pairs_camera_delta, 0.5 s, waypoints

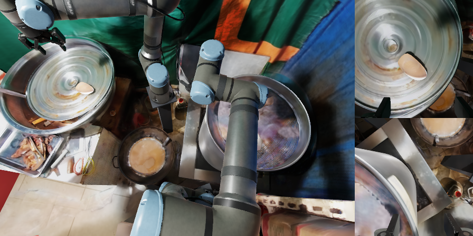R 122 -98 825, 2 37 93, -75 -61 26, 58. L -525 -288 748, -1 32 95, 97 -21 8, 80. Camera 1749, 0 -36 -93

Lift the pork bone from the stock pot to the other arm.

R: position x=+153 y=-45 z=+79 rotation rx=+0.3 ry=+5.6 rz=+16.4 grip=-1 | L: rotation rx=+0.0 ry=+0.0 rz=+0.1 grip=+1
